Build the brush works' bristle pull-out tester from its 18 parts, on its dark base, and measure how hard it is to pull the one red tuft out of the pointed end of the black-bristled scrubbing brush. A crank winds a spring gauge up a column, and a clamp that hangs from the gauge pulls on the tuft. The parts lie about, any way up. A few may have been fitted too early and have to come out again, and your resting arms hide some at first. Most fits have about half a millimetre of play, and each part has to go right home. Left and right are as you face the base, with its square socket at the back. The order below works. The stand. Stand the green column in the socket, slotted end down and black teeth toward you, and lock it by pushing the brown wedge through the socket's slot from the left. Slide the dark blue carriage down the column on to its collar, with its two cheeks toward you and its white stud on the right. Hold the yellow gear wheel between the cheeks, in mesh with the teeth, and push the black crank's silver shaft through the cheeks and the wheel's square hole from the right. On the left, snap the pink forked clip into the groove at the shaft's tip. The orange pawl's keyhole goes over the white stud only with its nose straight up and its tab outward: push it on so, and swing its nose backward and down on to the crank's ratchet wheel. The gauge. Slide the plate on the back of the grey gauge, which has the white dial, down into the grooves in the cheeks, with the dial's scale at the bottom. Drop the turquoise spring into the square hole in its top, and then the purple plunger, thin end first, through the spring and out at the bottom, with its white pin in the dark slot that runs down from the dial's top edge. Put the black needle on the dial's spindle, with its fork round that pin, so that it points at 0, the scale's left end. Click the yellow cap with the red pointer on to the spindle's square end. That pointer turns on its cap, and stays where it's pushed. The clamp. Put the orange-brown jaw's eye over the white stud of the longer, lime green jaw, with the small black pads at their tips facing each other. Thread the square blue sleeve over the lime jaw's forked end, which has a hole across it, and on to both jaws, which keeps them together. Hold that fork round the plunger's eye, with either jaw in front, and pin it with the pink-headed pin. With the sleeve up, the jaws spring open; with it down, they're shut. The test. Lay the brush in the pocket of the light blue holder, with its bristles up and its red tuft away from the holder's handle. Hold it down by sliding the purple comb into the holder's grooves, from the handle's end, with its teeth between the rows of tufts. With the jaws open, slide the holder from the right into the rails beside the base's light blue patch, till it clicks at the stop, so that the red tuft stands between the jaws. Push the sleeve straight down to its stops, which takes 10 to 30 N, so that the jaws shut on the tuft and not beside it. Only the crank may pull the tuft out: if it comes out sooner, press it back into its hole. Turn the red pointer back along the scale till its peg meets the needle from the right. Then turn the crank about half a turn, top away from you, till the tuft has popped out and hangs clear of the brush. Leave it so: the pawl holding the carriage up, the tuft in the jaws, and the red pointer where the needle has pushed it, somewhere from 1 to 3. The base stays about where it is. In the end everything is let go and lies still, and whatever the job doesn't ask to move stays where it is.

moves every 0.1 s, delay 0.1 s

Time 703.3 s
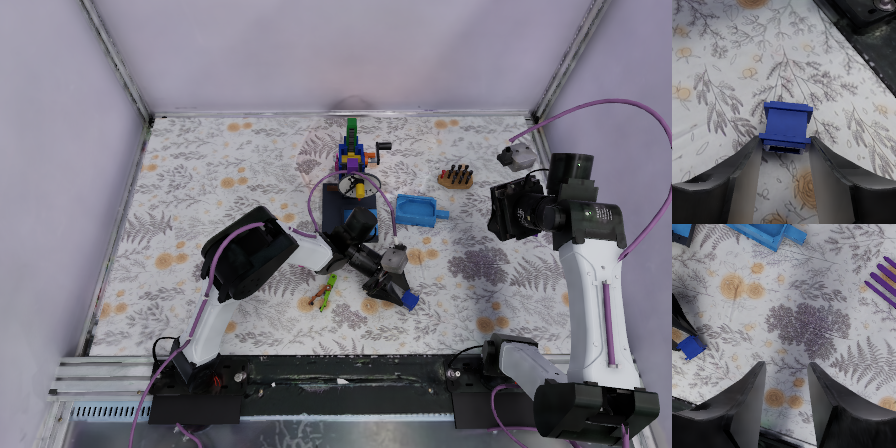C559 R576680364475573563593500537033 L541731345584529454453496412035

L504483505504500495490
L504485504503500495490
L503490503502500496490
L502496502
hold
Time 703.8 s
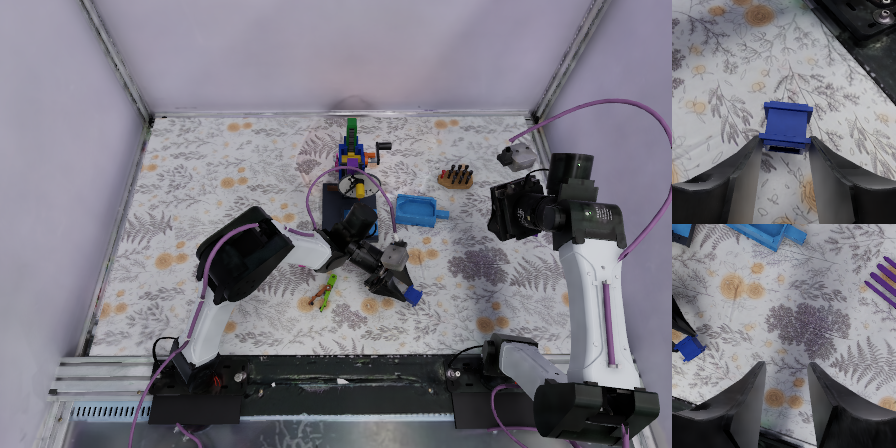C559 R576680364475573563593500537033 L542726346585527455453501412035

hold
L499502498
L499503498
L499503498
L498504499
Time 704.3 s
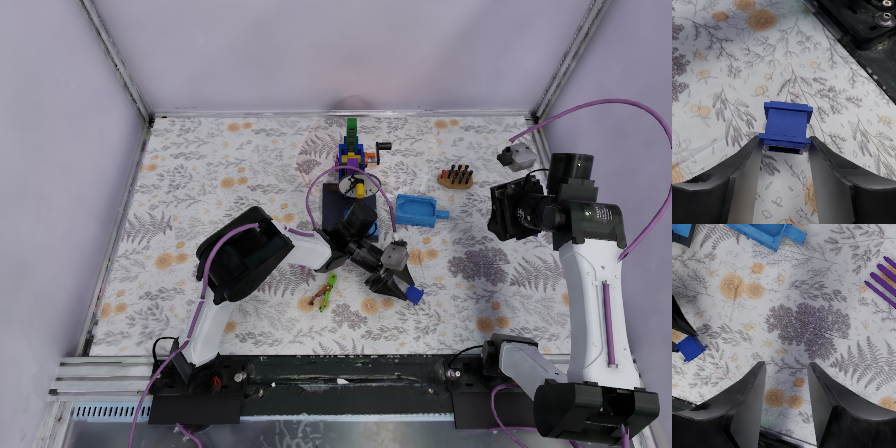C559 R576680364475573563593500537033 L543725346585526455453502412035

L499504499
L499504499
L499504499
L499504499
L499504500
L499504499
L499504500
L499504499
L499503500
L499505499
L498507499
L498507499
L498507499
L498506499
L498505499
